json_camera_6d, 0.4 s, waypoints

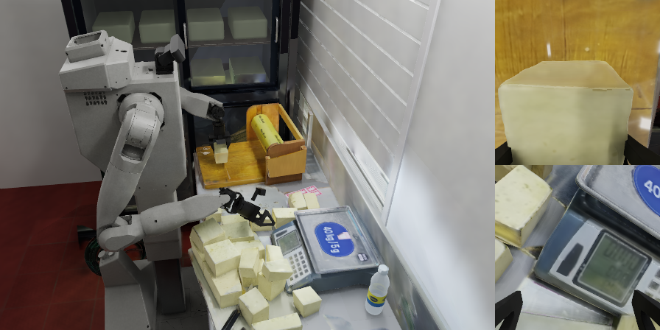R 75 222 1751, 75 45 48, 46 16 -87, 89. L -136 -71 2212, 3 90 44, -99 10 -12, 62. Camera 1306, 0 -83 -56
{"right": {"position": [0.075, 0.222, 1.751], "rotation": [0.468, -0.879, 0.093, 0.465, 0.156, -0.872], "gripper": 0.089}, "left": {"position": [-0.136, -0.071, 2.212], "rotation": [0.154, 0.428, -0.890, -0.988, 0.097, -0.124], "gripper": 0.062}}

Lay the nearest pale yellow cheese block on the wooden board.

{"right": {"position": [0.074, 0.224, 1.753], "rotation": [0.469, -0.879, 0.093, 0.465, 0.156, -0.872], "gripper": 0.089}, "left": {"position": [-0.152, -0.054, 2.234], "rotation": [0.147, 0.431, -0.890, -0.989, 0.074, -0.127], "gripper": 0.022}}
